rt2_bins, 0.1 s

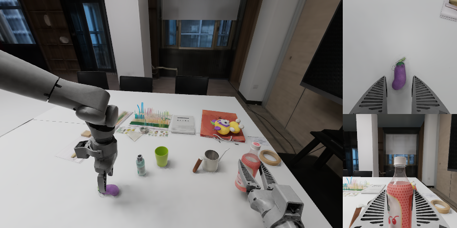R 409 -283 185, 100 -9 -2, -9 -100 0, 64. L 411 297 73, -1 17 -99, 100 1 0, 67. Base. Camera 43 25 618, 87 0 -50, 0 -100 1

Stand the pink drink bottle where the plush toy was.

0 126 116 125 127 121 132 126 128 128 128 128 128 128 111 128 128 128
